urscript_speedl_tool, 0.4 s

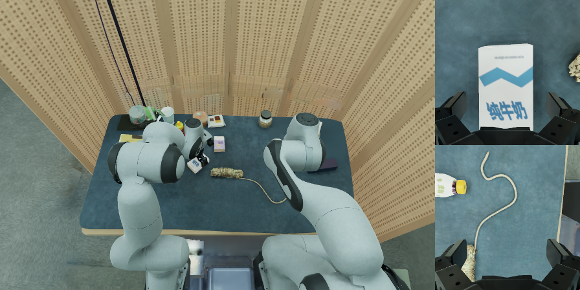R 280 916 478, 0 100 -1, 1 -1 -100, 85. L -102 1177 669, 0 100 0, 66 0 -75, 85. Camera 1229, 0 84 55, 100 0 0

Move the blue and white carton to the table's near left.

speedl(in_tool([0.000, 0.000, 0.000, 0.00, 0.00, 0.00]), a=5) # right
rq_move(0) # right
speedl(in_tool([0.000, 0.001, 0.061, 0.00, 0.00, 0.00]), a=5) # left
rq_move(12) # left
